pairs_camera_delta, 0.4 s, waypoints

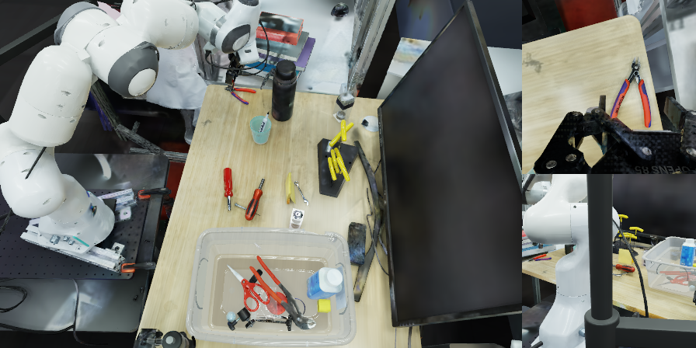R -97 -355 1244, -18 43 88, 40 -79 47, 75. Camera 977, 0 -50 -86

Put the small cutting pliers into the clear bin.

position x=+3 y=+22 z=+45 rotation rx=+0.9 ry=+0.0 rz=+0.6 grip=-1
